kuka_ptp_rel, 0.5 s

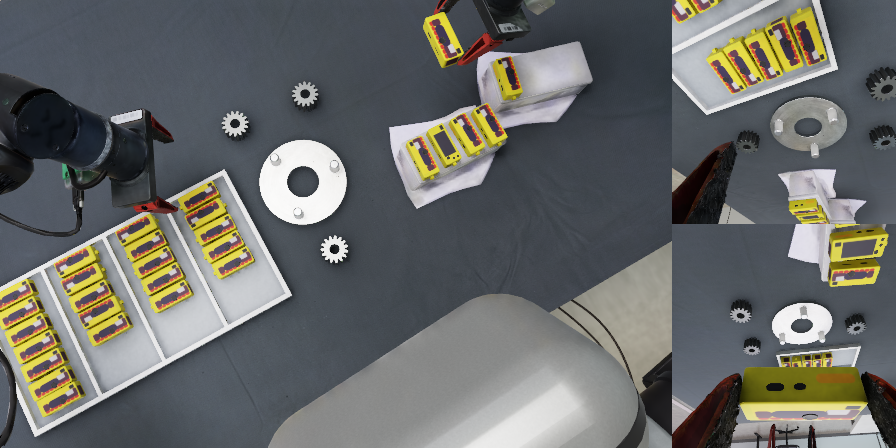R joints 46 116 -71 18 -72 146, 431 -297 261, 6 44 -90, -98 20 4, 60. L joints -39 161 -101 -12 79 -122, 495 76 189, -13 -26 -96, 89 -45 0, 86. Camera 217 8 919, 15 -10 -98, -55 -84 0

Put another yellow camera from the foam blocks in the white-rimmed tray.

R: PTP_REL {A1 4.92, A2 6.99, A3 -2.57, A4 3.02, A5 -1.60, A6 4.25}
R: GRIP(46.7)
L: PTP_REL {A1 -4.10, A2 8.11, A3 -8.64, A4 -1.92, A5 -2.49, A6 -18.73}
L: GRIP(86.8)
